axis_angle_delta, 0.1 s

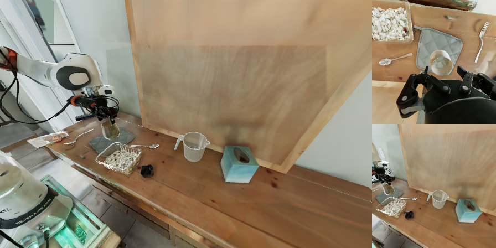R 391 84 132, 1 0 -100, -16 99 0, 88. Camera 77 -567 536, 75 34 -57, 45 -89 5

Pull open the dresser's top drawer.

position: -2.1 -2.8 2.7; rotation: -0.01 0.23 -0.97 8.5; gripper: 7.8
